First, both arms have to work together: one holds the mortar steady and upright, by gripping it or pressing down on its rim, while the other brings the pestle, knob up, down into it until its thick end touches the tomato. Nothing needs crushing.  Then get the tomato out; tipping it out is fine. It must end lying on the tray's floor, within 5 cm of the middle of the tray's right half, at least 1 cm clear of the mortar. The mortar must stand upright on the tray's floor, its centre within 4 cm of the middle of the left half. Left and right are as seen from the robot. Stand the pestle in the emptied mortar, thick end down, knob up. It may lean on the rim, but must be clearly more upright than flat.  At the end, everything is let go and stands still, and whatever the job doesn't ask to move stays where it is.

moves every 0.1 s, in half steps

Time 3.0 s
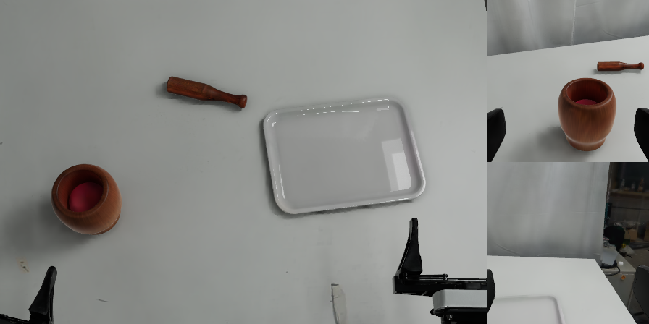C569 R572684302504499600599490496100 L430697291520524595598503479100

L513496513495508510460
L524494526489516517460
L539488541486524527472
L550480554488528529491
L556482562490530533500
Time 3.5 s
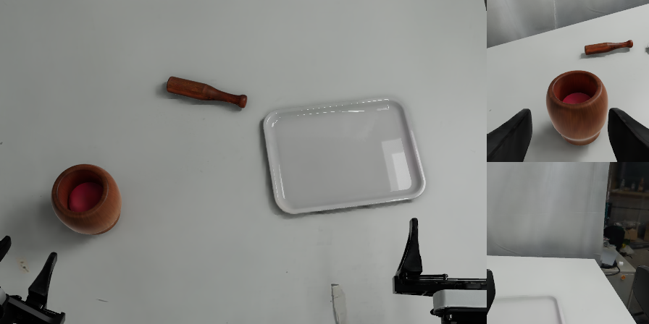C569 R572684302504499600599490496100 L435698297527538589593514466059

L559486568490530535500
L545490551494520526500
L545494551494520524500
L550498558492520526500
L547498551493518522500
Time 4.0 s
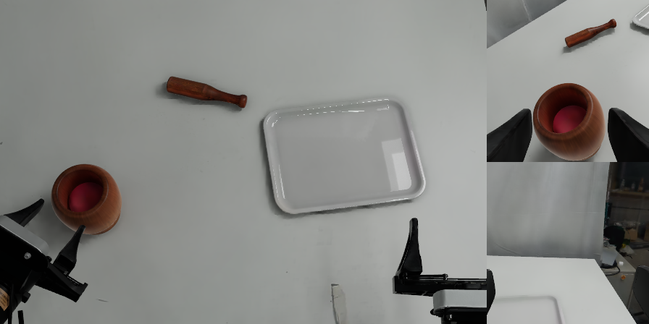C569 R572684302504499600599490496100 L444698308531551580582529450059

L550500556495520522500
L556504560493520522500
L552506558493520520500
L556508560495520522500
L556514562492524526500
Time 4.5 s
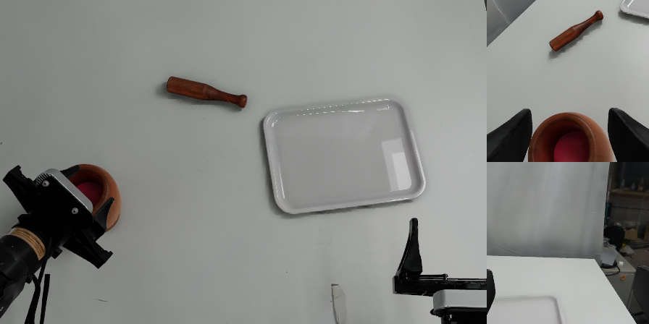C569 R572684302504499600599490496100 L453699320533561573569537438059

L556516560492522524500
L556520560492524526500
L558526560490522523500
L556526558490522523500
L558528558490522523500
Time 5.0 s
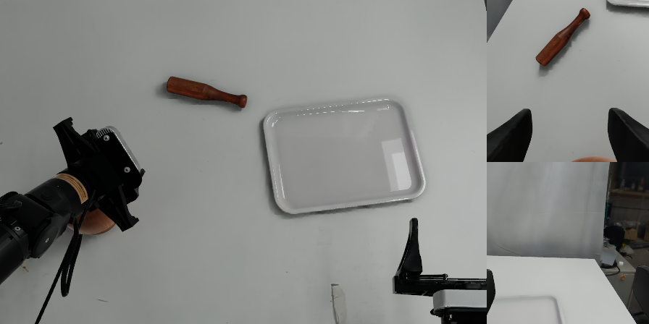C569 R572684302504499600599490496100 L464703333532570564550545426059

L558530558490522523500
L558532560490522523500
L558534558490522525500
L560534558490522525500
L558536556490522525500
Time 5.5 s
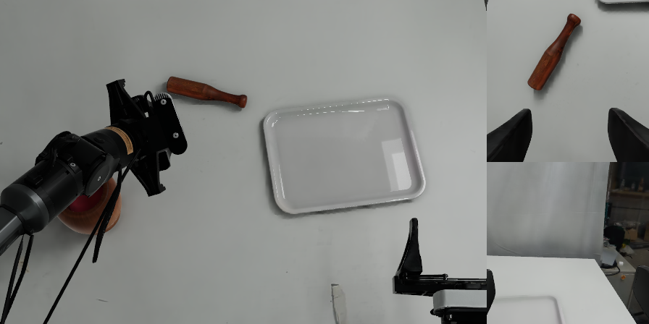C569 R572684302504499600599490496100 L475709346528578555531547417059

L556538556492524526500
L554540556492524528500
L552540554492524526500
L551542552494524528500
L551544552494526528500
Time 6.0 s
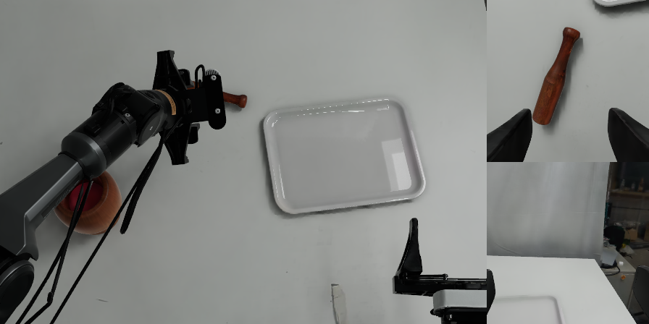C569 R572684302504499600599490496100 L485716359523585547510547412059

L545540543494522526500
L541542541494522524500
L538540537495520522500
L534538532497520520500
L523528518497514516500
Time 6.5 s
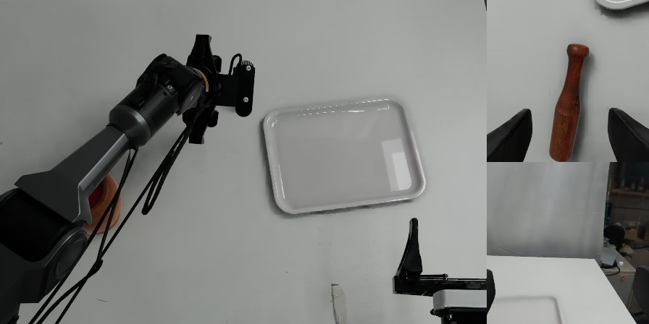C569 R572684302504499600599490496100 L492724368517589542491544411059

L519526513497512514500
L517522511497512512500
L517522511497512512500
L516520507497510510500
L514518505497508510500
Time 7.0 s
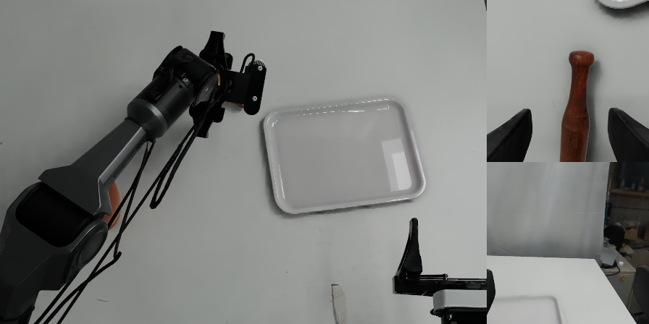C569 R572684302504499600599490496100 L495728372513590540482542411059

L512514501497506508500
L510514501499508508500
L510516503499508508500
L512516503499508508500
L510512501498506506500
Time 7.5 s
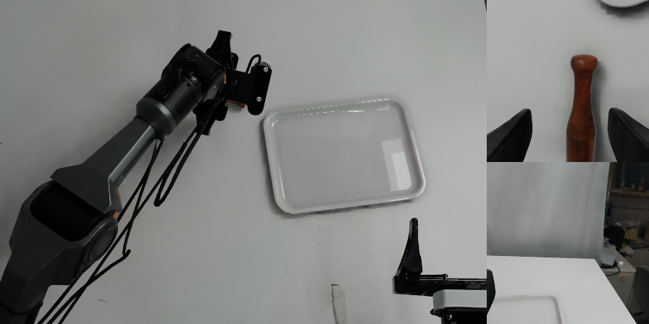C569 R572684302504499600599490496100 L496730374511591540477542412059

L506510496
L506506494
L506504494
L506504494
L507504492
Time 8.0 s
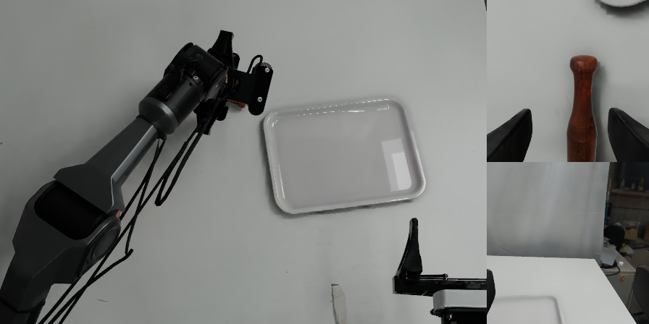C569 R572684302504499600599490496100 L496730374511591539476541412059

L504504494
L504504496
hold
hold
hold
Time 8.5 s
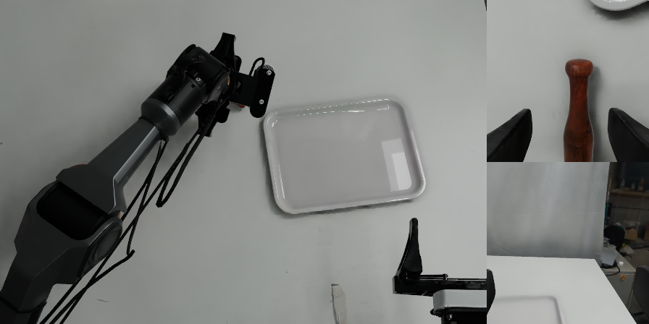C569 R572684302504499600599490496100 L497731373510592539475540412059

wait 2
L504518504
L507540511502498500500
L509550513
L511552513502496498500
L509530513502496496460
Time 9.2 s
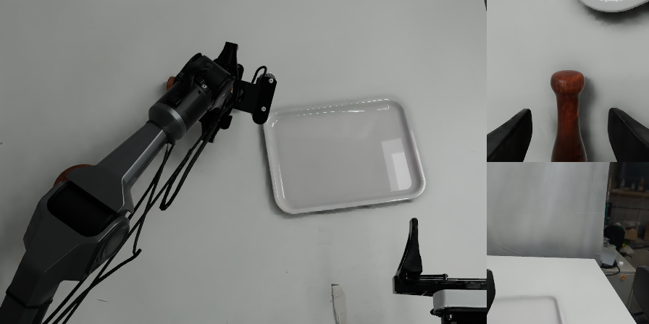C569 R572684302504499600599490496100 L498739374509592537475539411052

L507508511504496496460
L505496510504498496460
L503496508504498498474
L504496506502498498484
L502496506502498498484
